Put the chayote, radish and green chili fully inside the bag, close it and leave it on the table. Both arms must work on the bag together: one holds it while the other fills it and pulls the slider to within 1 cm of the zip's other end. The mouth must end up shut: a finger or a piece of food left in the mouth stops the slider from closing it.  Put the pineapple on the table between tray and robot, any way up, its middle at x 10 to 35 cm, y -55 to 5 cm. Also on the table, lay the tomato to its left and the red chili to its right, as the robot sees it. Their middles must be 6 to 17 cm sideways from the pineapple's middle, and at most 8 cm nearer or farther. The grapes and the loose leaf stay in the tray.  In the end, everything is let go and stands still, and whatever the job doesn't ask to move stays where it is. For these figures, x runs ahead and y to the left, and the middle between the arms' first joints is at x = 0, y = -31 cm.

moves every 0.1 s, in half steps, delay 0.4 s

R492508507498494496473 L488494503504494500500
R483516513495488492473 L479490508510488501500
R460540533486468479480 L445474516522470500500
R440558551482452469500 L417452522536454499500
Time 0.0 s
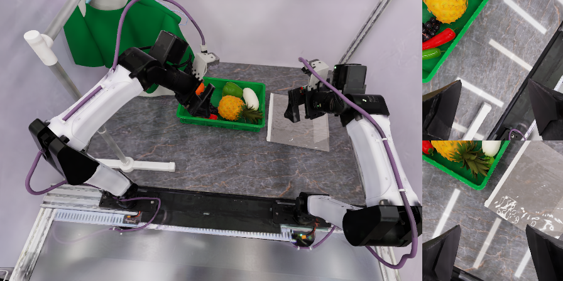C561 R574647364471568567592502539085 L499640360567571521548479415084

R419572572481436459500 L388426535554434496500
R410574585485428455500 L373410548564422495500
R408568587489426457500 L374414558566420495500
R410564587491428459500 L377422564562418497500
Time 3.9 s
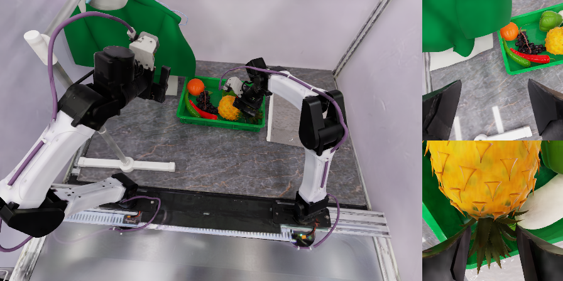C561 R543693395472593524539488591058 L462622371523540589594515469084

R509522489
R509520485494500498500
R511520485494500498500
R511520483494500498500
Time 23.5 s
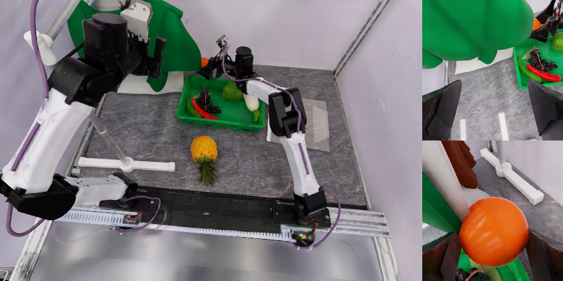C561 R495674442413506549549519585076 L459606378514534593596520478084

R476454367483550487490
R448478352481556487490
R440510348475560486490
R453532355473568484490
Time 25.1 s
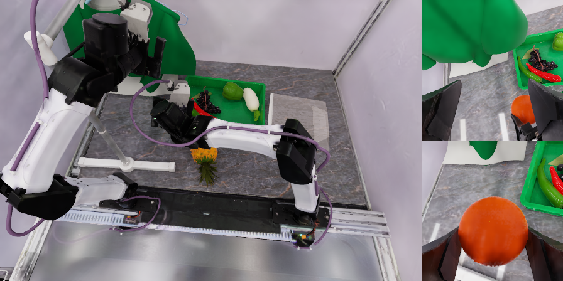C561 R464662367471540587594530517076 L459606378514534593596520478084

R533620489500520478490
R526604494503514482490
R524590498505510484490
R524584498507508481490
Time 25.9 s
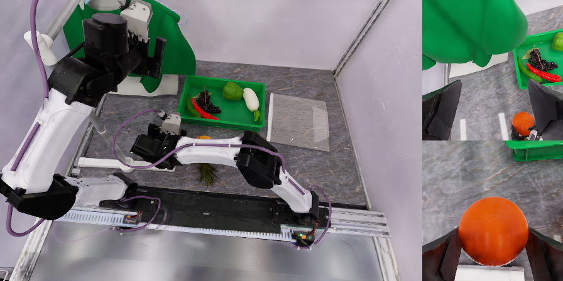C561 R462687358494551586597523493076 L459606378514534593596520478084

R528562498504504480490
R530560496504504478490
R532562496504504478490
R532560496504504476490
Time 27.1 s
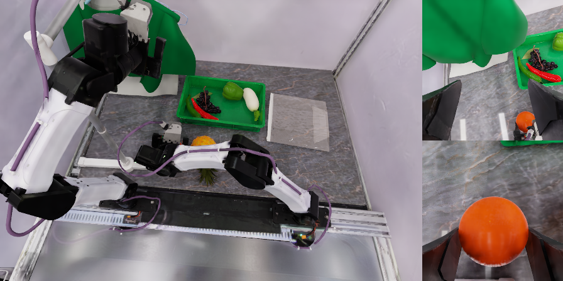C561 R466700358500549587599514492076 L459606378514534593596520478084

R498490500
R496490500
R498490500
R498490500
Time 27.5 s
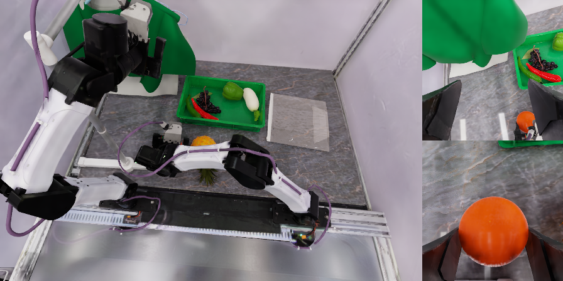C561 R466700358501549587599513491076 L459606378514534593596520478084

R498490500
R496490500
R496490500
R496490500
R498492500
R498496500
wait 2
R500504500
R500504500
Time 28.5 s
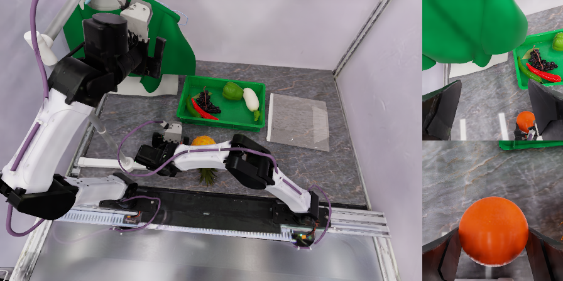C561 R466699358501549587599514491076 L459606378514534593596520478084

R500504500498500498514
R498504500498500498509
R498504500498500498509
R498504500
R496502500
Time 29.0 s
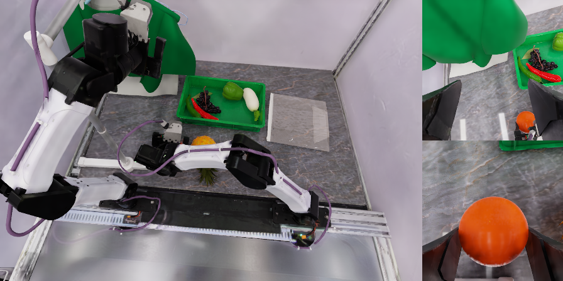C561 R466698358500549587599515491076 L459606378514534593596520478084

R496502500
R496502500
R496506500
R498508500
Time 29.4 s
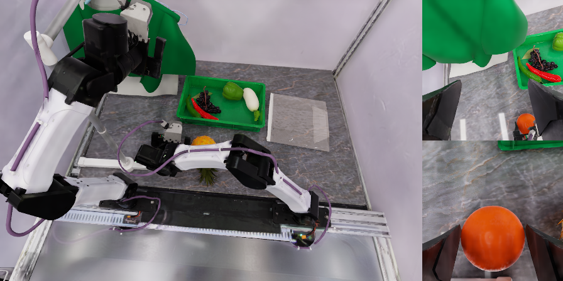C561 R467698358501549587599514491084 L459606378514534593596520478084

R499496492
R501484482
R504458470
R501430456
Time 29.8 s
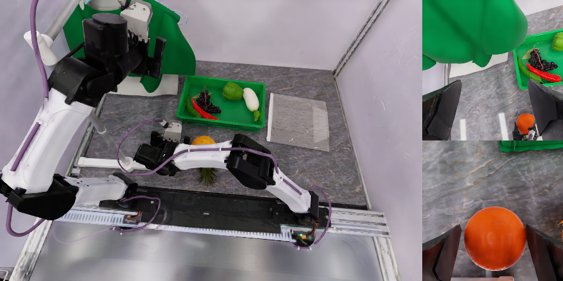C561 R466697358501549587599515491084 L459606378514534593596520478084

R503400462498504496500
R508372475498510494500
R546374500491512491482
R589414515484512479482
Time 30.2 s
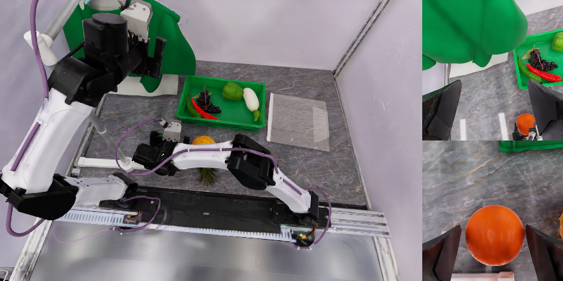C561 R466695356501550587599514491084 L459606378514534593596520478084

R652482526471506462487 L506512504496506504460
R682494540463500465500 L513526507493512511460
R696484549460496473500 L529560518482530527466
R684464550461492485500 L546594529471546544492
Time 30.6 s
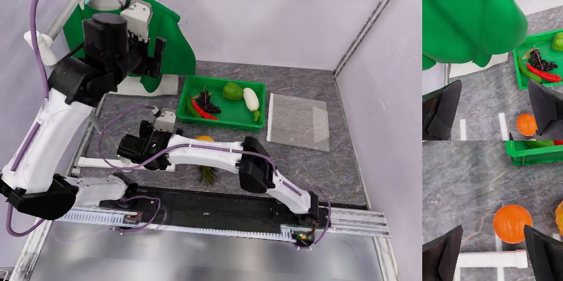C561 R462674353500550586597520488073 L459606378514534593596520478084

R662466544465486493500 L561632539461560561495
R653484536463482491500 L567656539451570570500
R655500530463478491500 L569666531448578574500
R655502530465476491500 L566666521447584572500
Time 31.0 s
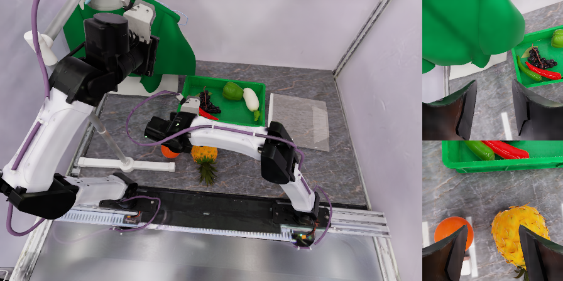C561 R491673360515564576598499482066 L461608379518537591593524472041

R658500526469474494500 L565656515451590564500
R656492522474472498500 L567652509450594556500
R656492518478470502500 L572654502449598546500
R656494516480470506500 L576660498445602538500
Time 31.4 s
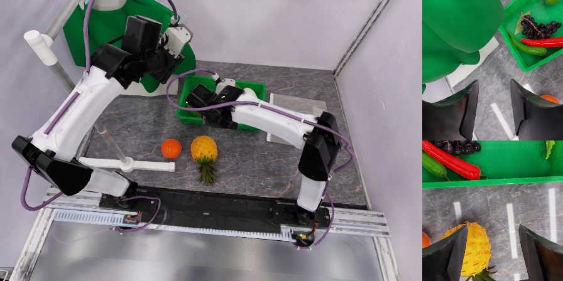C561 R518668367516575564598493483066 L471629387528562573569540440039

R655496512483468507500 L575660490444600530500
R651498510487466509500 L575656482442598525500
R637500510489464509500 L564638475449584518500
R623500509491462511500 L556622474455572513500
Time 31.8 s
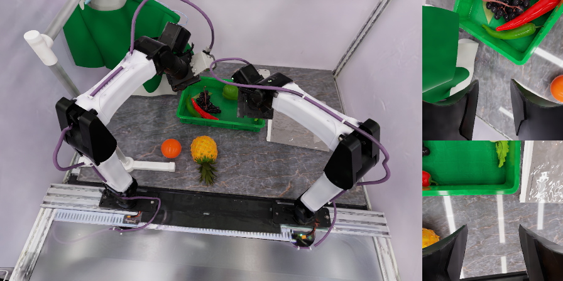C561 R546666372515583553599491487066 L481653393531585543527536411039

R591502507493462511500 L540602473463554509500
R569502507493464511500 L534588477468542506500
R533500506495466508500 L522568474472528504500
R511500509495470510500 L514552471476520504500
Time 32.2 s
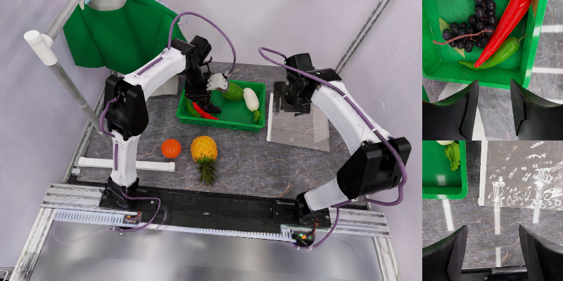C561 R574664374509588547599494492066 L493677398529595510484515403039

R497506508497476508500 L505528465478514502500
R492508507496482506500 L501512464482510501500
R494508504498488504500 L499506462482508501500
R494506506500492504500 L497508460482506501500
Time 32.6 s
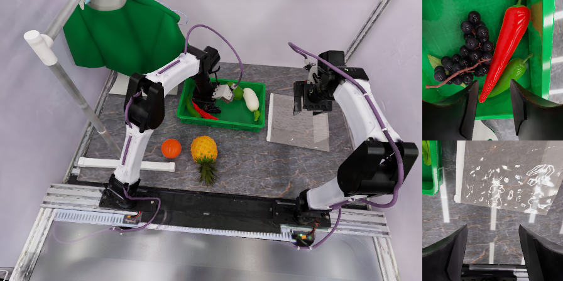C561 R588663374502590544600497501066 L499690400527596497466507406039

R495506508500494504500 L495508460482504503500
R497506508500494504500 L495508460482504503500
R497506508 L495508462482504503500
R499502508 L494508470486504503500
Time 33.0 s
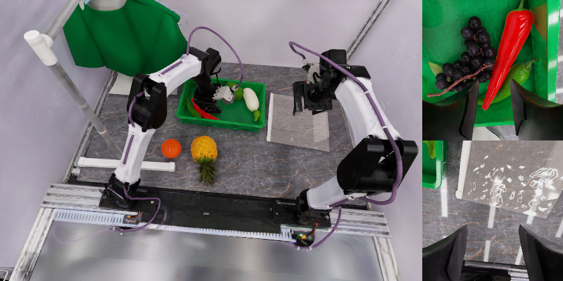C561 R587663373497591542600499508066 L500692401527596496463507407039

R499498508 L494508480490502503500
R500496506 L495506490
R500498506 L496504496
R500498504
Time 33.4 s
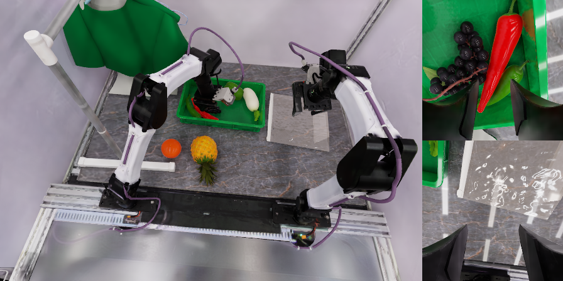C561 R587664374495591541600501510066 L500692397527596491462502408039

R500500504
hold
hold
hold
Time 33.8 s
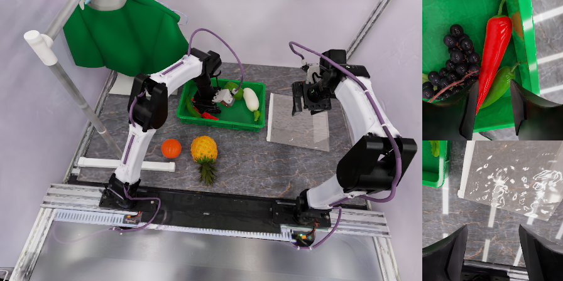C561 R587664374494591542599501511066 L499693395526596488461499408039

hold
hold
hold
L502512500
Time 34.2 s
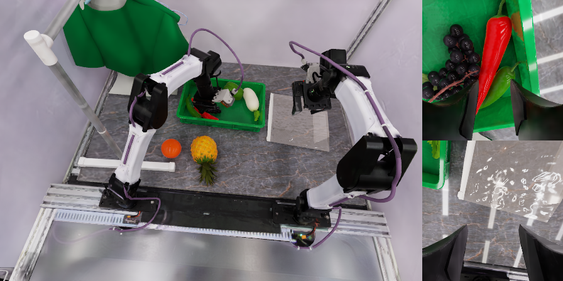C561 R587664375494590542599501511066 L499693395526596488461499408039

L504524500
L506538498
L508546497
L510546497
L512544499
L512540501
L512538503
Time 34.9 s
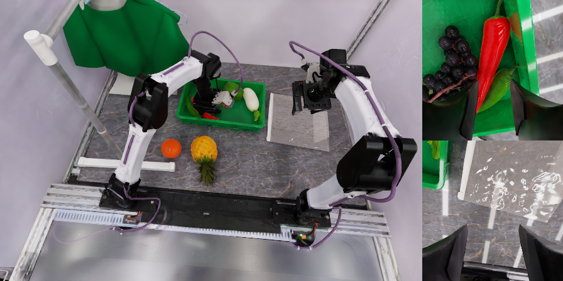C561 R587664375494590543599501511066 L499695395525596487461497408039

L510536503
L508536499
L506528498
L504518498
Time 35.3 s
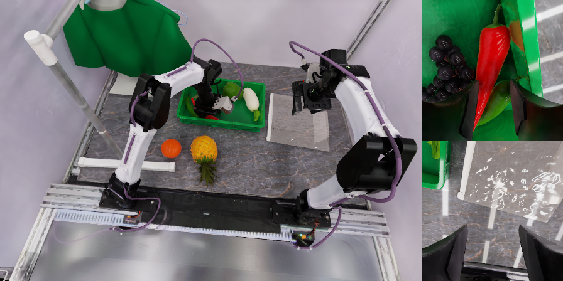C561 R587664375494590543599501511066 L500701394525596486460498408039

L502510500
L502506500
L502506498
L502506498
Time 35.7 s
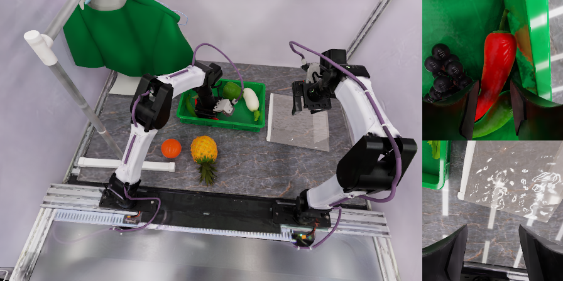C561 R587664375494590543599501511066 L501705394526596487460498409039

L500506498
hold
hold
hold
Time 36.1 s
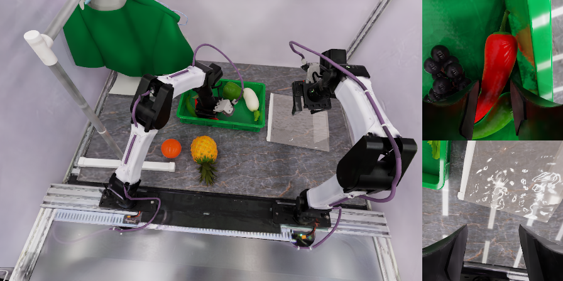C561 R587664375494590543599501511066 L501706394526596487460499408039

hold
L498498500500506500492
L498498500500512500492
L498498500500516502494
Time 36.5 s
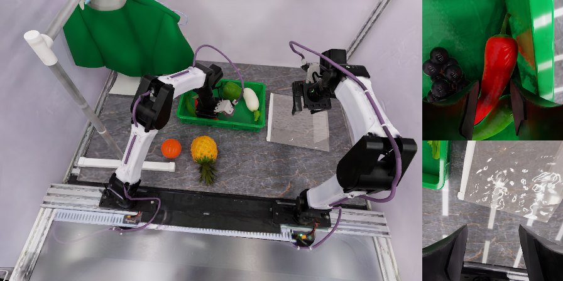C561 R587664375494590543599501511066 L501706394526596487461499408039

L498498500500518502500
L498494500500522502469
L498490500500524500469
L496490498498524502477
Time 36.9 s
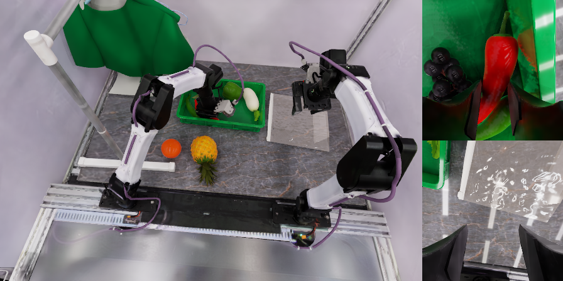C561 R587664375494590542599501511066 L501707394526596488460499408031

L498488498500524502477
L498488498500520500477
L498488500500514500490
L498488500500510500490
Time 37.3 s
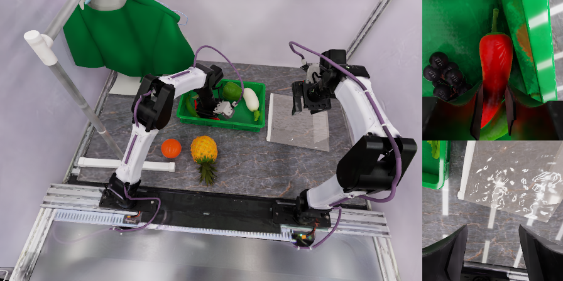C561 R587664375494590542599501511066 L501707394525596486454499411024

L500488500500508500490
L502472504500508500490
L505458508
L499424512508504499490
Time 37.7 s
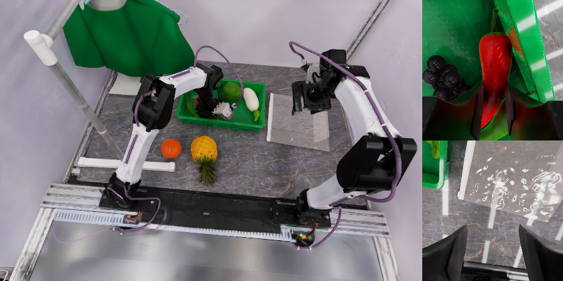C561 R587664375494590542599501511066 L501707394524596484448499414024

L491400515518504499490
L483380507526506500490
L481350508536508499490
L502350480534518495490
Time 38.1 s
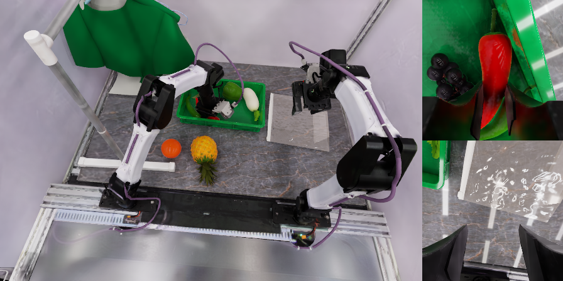C561 R587664375494590542599501511066 L502704395524596484446499416024

L520374446524526498490
L546430396504538504490
L564476363491546509490
L570498344483550509490
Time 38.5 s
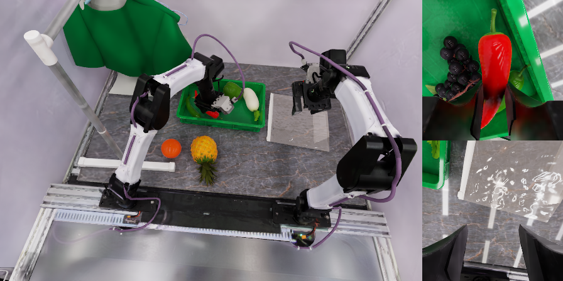C561 R587664375494590542599501511066 L501693396523597491444506417024

L572498338481552508490
L572490340482554503490
L572490338482556501490
L566492344486560501490
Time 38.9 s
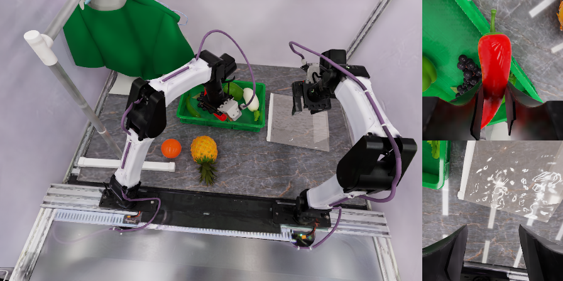C561 R587664375494590542599501511066 L510683382520597490429508430024

L563498351490564501490
L541520381492556499490
L523544408494548498490
L496566442496534498490
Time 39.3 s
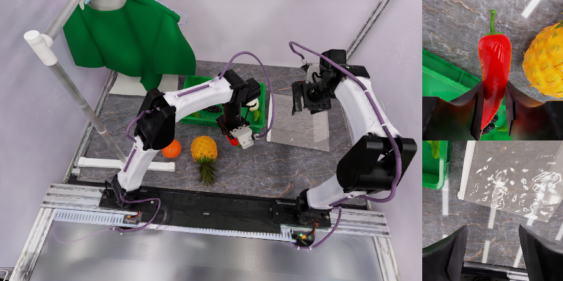C561 R587664375494590542599501511066 L523684357511597478411500454023

L486576469498522496490
L495564488499514490490
L512542499503508484490
L523524506504504480490
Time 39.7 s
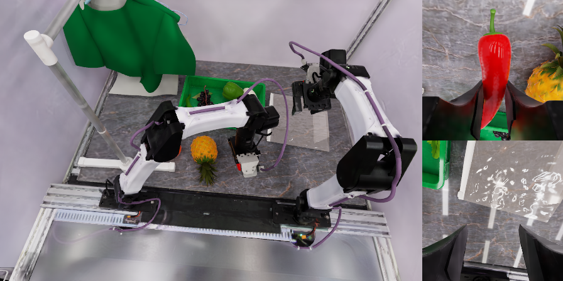C561 R587664375494590542599501511066 L529688336500596472402495483023

L523518506505502482490
L518514505503502486490
L516508505503502488490
L512502503501500490490
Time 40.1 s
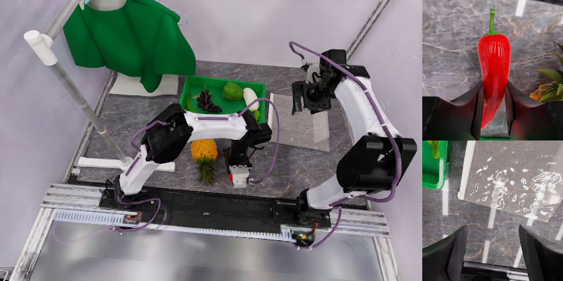C561 R587664375494590542599501511066 L524701333494595470401491490023

L506500502499500492490
L502496500500500494490
L502494500
L500494500
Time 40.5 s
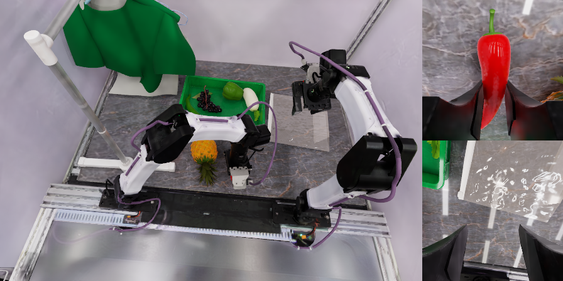C561 R587664375494590542599501511066 L526705334498596472401495491023

L500494500
L502492500
L504490498
L506486500
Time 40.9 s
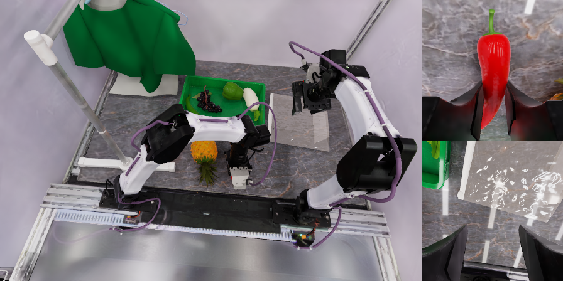C561 R587664375494590542599501511066 L527705334499596472400496491023

L504488500
L504488500
L502490500
L502496500
